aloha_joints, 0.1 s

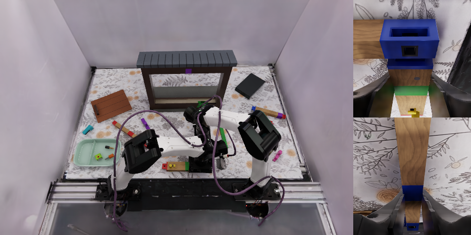R joints 44 109 71 -54 1 45, 207 -79 23, 0 -3 -100, -1 -100 3, 20. L joints -74 119 85 -57 0 18, 112 -26 16, 0 1 -100, -100 1 0, 40. Camera -179 23 949, 51 2 -86, 0 -100 -2
[-1.285, 2.081, 1.489, -0.989, -0.005, 0.309, 0.43, 0.767, 1.897, 1.247, -0.940, 0.024, 0.779, 0.22]

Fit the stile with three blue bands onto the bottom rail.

[-1.286, 2.080, 1.488, -0.980, -0.001, 0.308, 0.00, 0.768, 1.895, 1.249, -0.924, 0.003, 0.780, 0.00]
